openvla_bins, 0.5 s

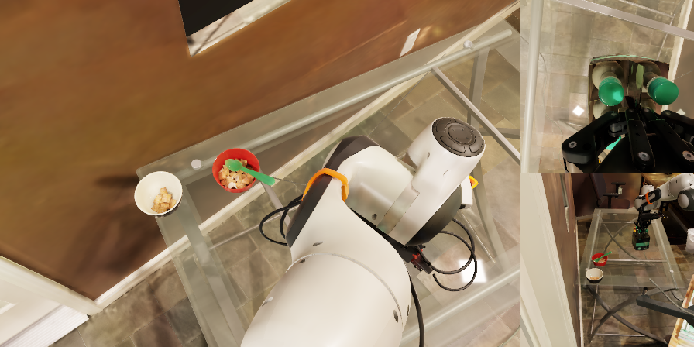R 256 103 838, -1 46 89, -66 -67 34, 3. Camera 958, -1 -45 -89

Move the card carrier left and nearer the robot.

128 128 128 128 128 128 0
